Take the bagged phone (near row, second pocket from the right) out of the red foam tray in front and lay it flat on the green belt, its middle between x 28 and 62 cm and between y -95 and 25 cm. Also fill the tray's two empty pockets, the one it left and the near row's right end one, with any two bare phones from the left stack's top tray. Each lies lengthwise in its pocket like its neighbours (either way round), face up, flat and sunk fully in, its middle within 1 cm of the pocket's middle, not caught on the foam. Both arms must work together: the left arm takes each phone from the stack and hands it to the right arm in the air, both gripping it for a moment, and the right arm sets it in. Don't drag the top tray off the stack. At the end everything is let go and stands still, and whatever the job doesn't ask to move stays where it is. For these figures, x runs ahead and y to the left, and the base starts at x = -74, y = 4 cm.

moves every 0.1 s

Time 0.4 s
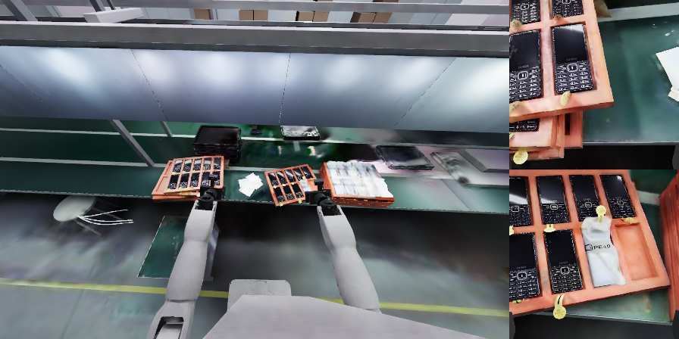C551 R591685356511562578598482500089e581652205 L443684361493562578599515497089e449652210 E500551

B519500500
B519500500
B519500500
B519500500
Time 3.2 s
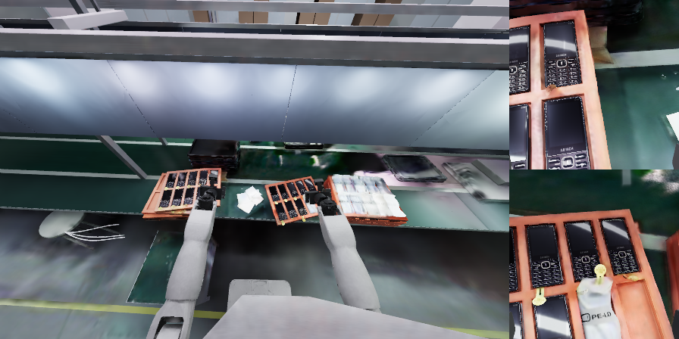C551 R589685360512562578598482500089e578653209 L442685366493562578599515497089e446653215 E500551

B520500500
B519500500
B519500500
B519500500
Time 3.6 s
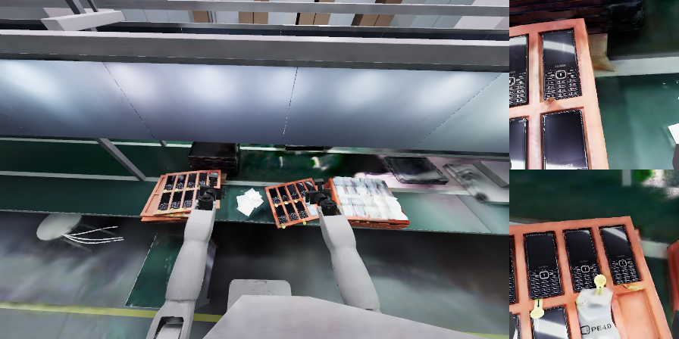C552 R587689355512562578598482500089e575656204 L439688360493562578599515497089e444656209 E500551

B519500500
B519500500
B519500500
B519500500
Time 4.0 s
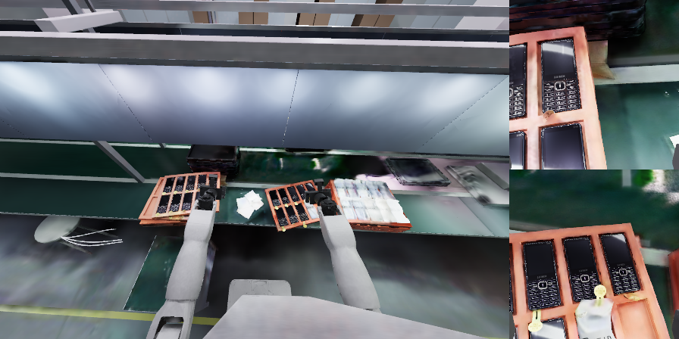C551 R591685359512562578598482500089e580653208 L443685365493562578599515497089e448653213 E500551

B519500500
B520500500
B520500500
B520500500
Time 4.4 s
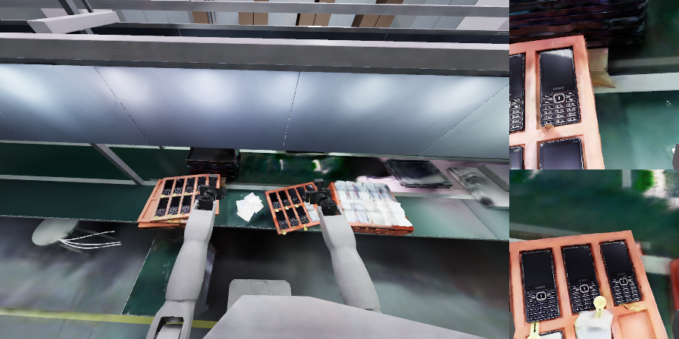C551 R594684359512562578598482500089e583651208 L446683365493562578599515497089e451651214 E500551

B515500500
B509500500
hold
hold
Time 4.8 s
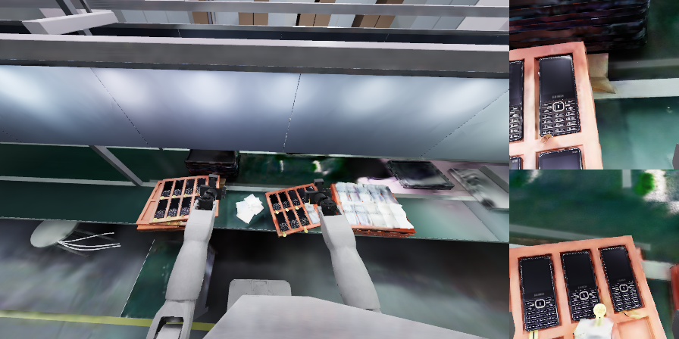C551 R595683358511562578598482500089e584651207 L447683363493562578599515497089e452651211 E500551

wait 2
R503511500498499501495 L491503488
R507523501497497503495 L483506476499499499500
R509527501497497503495 L479510471
R512525502497497502492 L478512469498499499500
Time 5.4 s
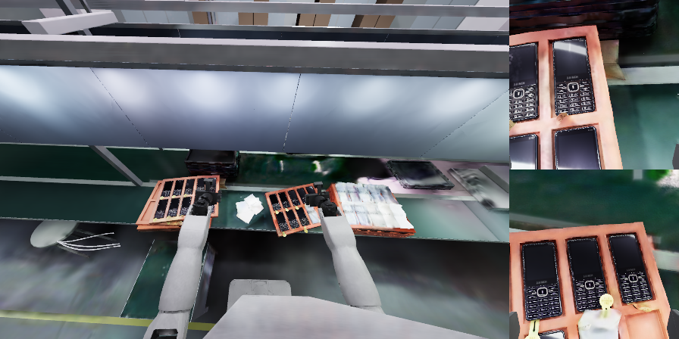C551 R596692357507566575599485505081e587650208 L441685356492563577599514499089e450650205 E500551

R511524503497496502495 L480510469499499499500
R511521505497497502494 L482507472
R512523504497497502492 L480509471499499499495
R509525504497497503492 L480509470499499499495
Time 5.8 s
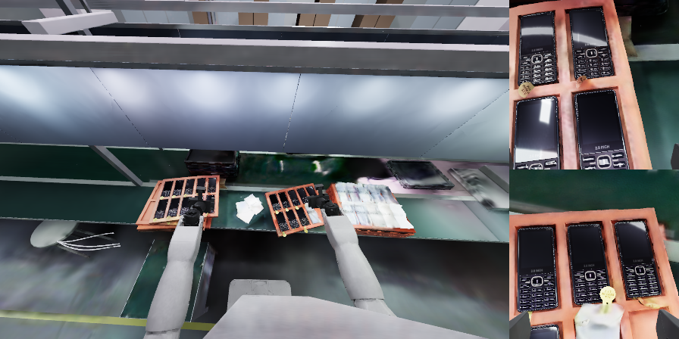C551 R600702358501569572599489510070e591650212 L433687345492564577599512500086e447649195 E500551

R510523503497497502495 L481508472499499499500
R511523503497497502492 L482509471
R510524504497496503492 L481509470499499499500
R509523504497497503494 L480508471
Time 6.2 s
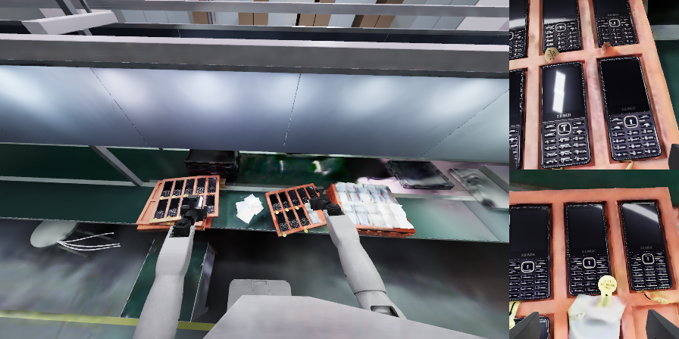C551 R604712359495572569599493515059e595649216 L425690335491565576599512502085e444647186 E500551

R511523503497497502492 L481509470498499499500
R509523503497497502492 L482508471
R509522503497497502495 L483507474499499499500
R507512504 L488506483
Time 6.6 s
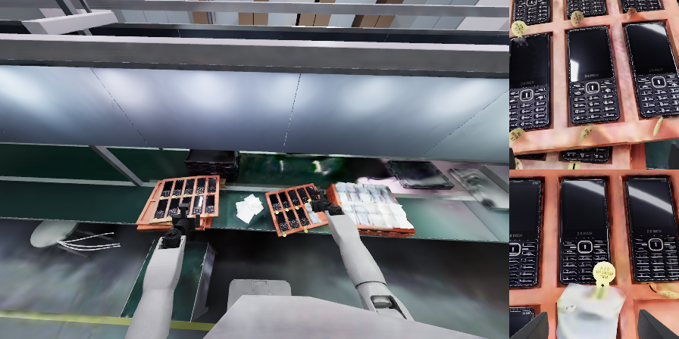C551 R607721359490575565598497518050e598648221 L417693324490566574599511503085e442644178 E500551

R505509504499498501495 L493504486499500499495
R504509503499498502495 L494503487500500499495
R504510503499499502494 L491502488
R505508502 L491504488
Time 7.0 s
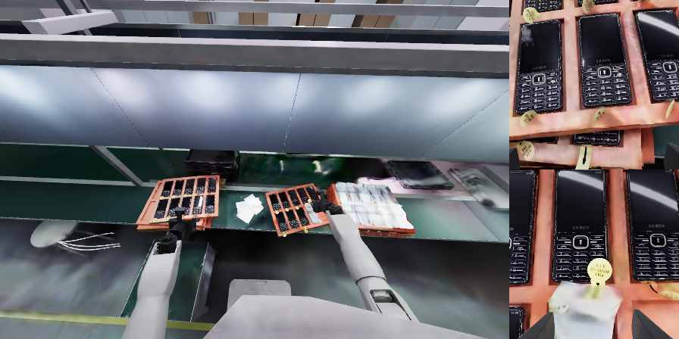C551 R608725360487576564598499520043e599647224 L414694320491566575599510504080e441642175 E500551

R503506502499499501500 L495504490
R501505502 L496502492499500499500
R502504503 L495502493
R503504502500499501500 L494502493
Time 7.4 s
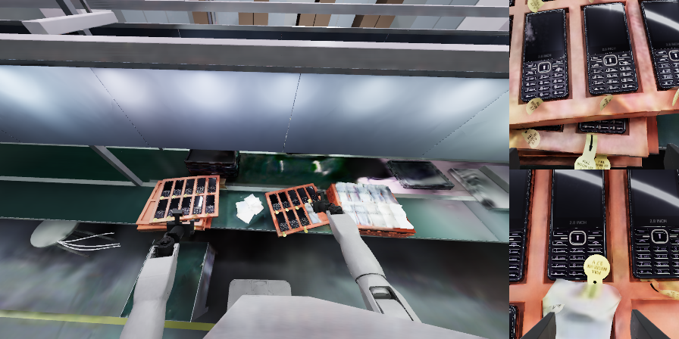C551 R609728360486576563598501521042e600646226 L412695318491567574599510504080e440641172 E500551

R502505501 L495502493
R502504501 L496502494
R502500502 L498501497
R500499502
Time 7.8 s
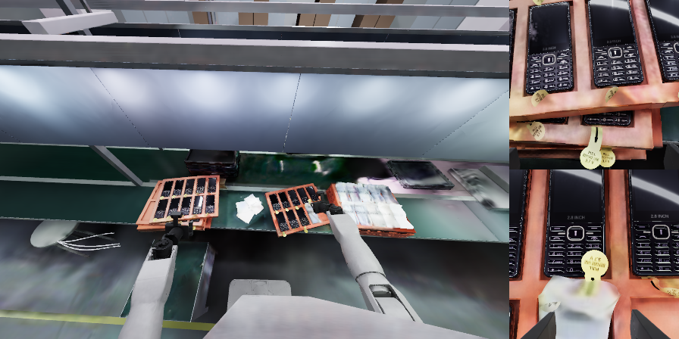C551 R609729360485576563598501522042e600646227 L411695316491567574599509504080e440641171 E500551

R500499502
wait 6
R498506506500499500500 L492503488500499499500
R496512513 L483506476
R497511514 L482508473498498500500
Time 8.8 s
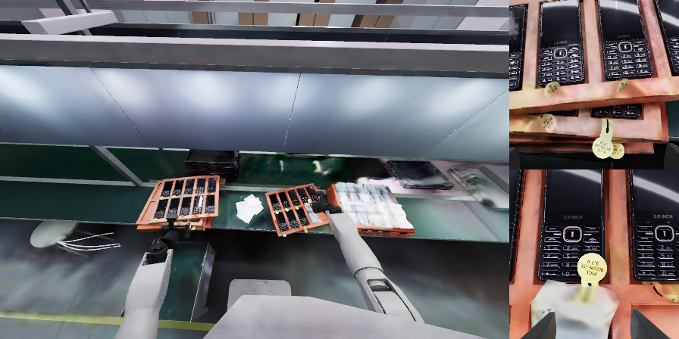C551 R610733362484577562597502522042e600645231 L407696311491566574600509505080e439639168 E500551

R496507516 L483511471497499499500
R494509514500499500500 L484509472
R494510510 L483507477499499499500
R496509509 L481508473498498500494
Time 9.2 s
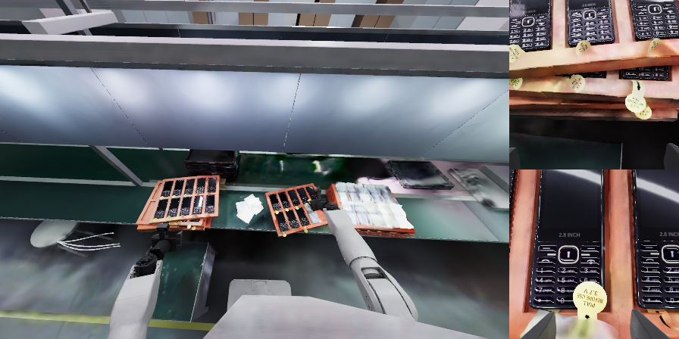C551 R609736367484576562597502523042e598644239 L399698302491568573600507506079e437635161 E500551

R497509508 L483509472499499499495
R496508507 L486508475
R495507507 L482510472498498500500
R495508506 L482509472498498499500
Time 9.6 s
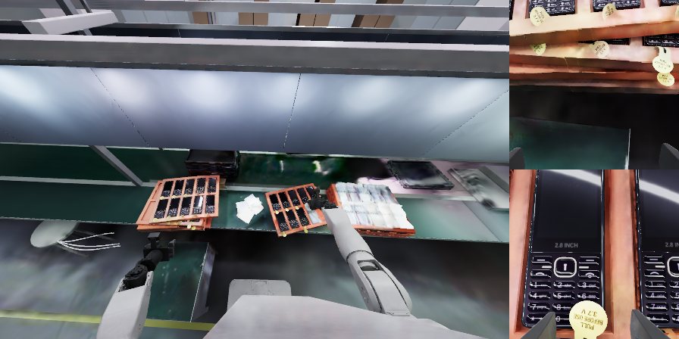C551 R608739370484576562597502523042e596643244 L393701292490568572600506507074e437632156 E500551

R496507505 L485508476
R497503503500499500492 L491506486
R498500501500499499492 L499503496
R499500500500499499485 L503501501
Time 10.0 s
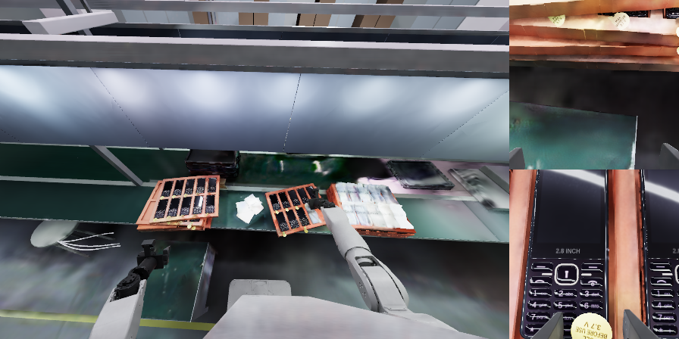C551 R607740371483576562597502524031e596642246 L389703286489570571599506509074e436630153 E500551

R498502499500500500485 L503499502
R499501499500500500485 L502499502
R499501499500500500488 L501499502
R499501499500500500488
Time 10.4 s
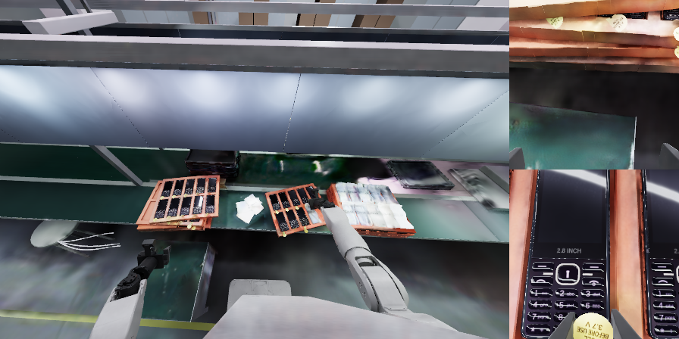C551 R607740371483576562597502524020e596642246 L389703286490570571599506508074e436630153 E500551

R499500500500500500492
R499500500500500500492
R500489497500500500492 L496502494
R500478494 L491504487
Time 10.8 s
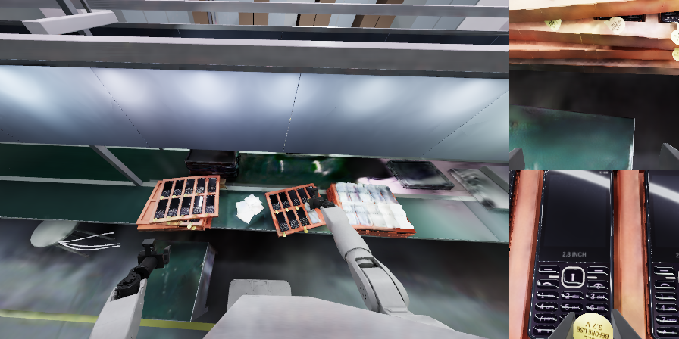C551 R606737371484577562597501524020e596642244 L389703287491569572600506508074e436630153 E500551

R502470492 L488505482499499499500e507498495
R504470491 L484506478e508498494
R505467491502500501490 L486506479
R505465492 L491509479
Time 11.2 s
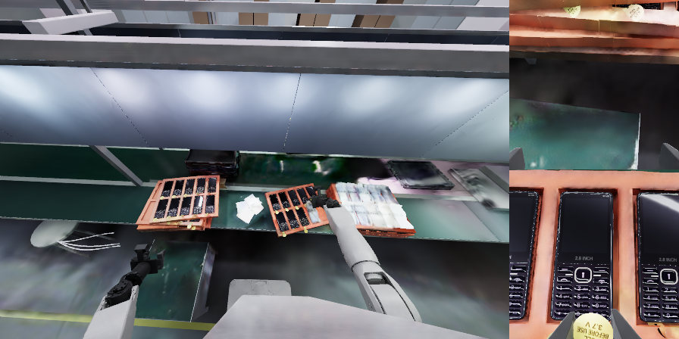C551 R606725368483575563597501525020e599645234 L384704281491569572600504509074e438629151 E500551

R506463492503500501490 L489508479499499499495
R506464491 L486506479498498500495e507499496
R505476494 L490504486e509502499
R505478495502501500490 L494505488
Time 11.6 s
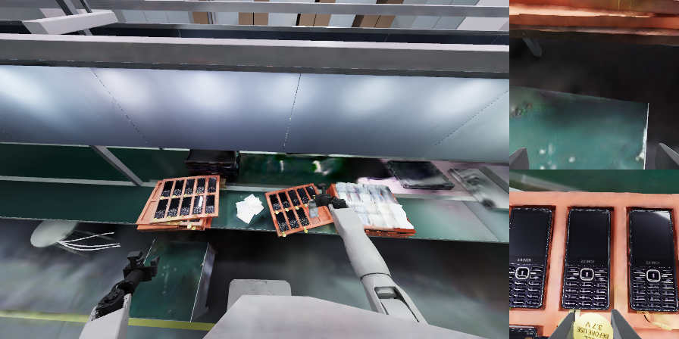C551 R607714365482574565597502525020e602646225 L379705274490570570599504510070e439629150 E500551

R504476495 L495505488
R504472497503500501490 L492504488
R505484497 L493502491e508503501
R506488497 L495503491499500499500e511504502
